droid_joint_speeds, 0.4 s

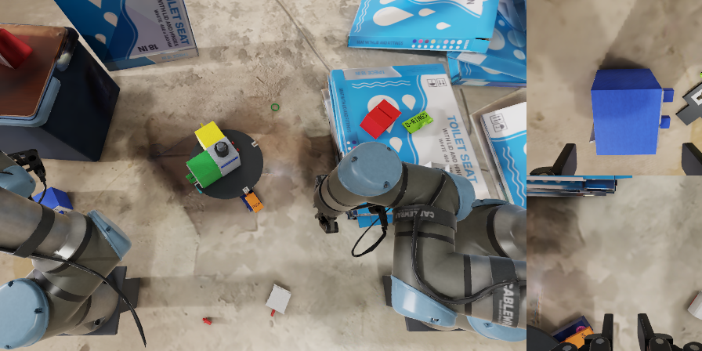R joints -13 -78 -136 -53 90 161, 208 -141 291, 0 1 -100, -100 -9 0, 23. L joints -37 -113 -141 -10 105 110, 294 723 131, -14 22 -97, -83 -55 0, 87. Camera 75 7 945, 33 -1 -94, -1 -100 1

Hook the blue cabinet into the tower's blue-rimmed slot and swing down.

[0.00, 0.00, 0.00, 0.00, 0.00, 0.00, 0.74, 0.01, -0.10, -0.01, 0.11, 0.00, 0.01, 0.00]
